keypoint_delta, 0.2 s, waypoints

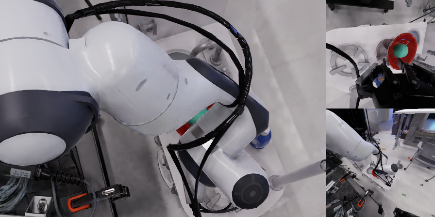R 121 1015 177, -9 91 40, -19 -41 89, 39. Camera 1130, 0 97 25, 100 0 0

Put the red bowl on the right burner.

R497504495501502497497497505
